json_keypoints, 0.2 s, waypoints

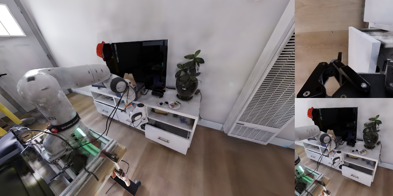R 511 -160 250, 11 -2 -99, 99 1 11, 70. Camera -98 -589 1121, 72 44 -54, 48 -87 -7
{"arm": {"points": [498.3, -157.8, 369.7, 466.1, -160.5, 245.6, 555.9, -160.0, 255.2]}}

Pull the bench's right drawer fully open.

{"arm": {"points": [430.1, -161.1, 366.3, 400.6, -164.6, 241.7, 489.7, -163.7, 253.0]}}
